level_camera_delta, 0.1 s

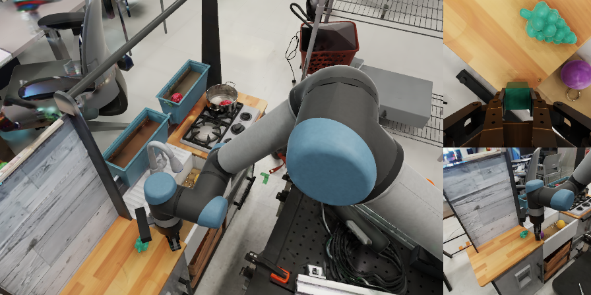R -141 933 419, 1 100 0, -33 1 94, 27. Camera 975, 0 77 64, 100 0 0

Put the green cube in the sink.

R501460506500505500473
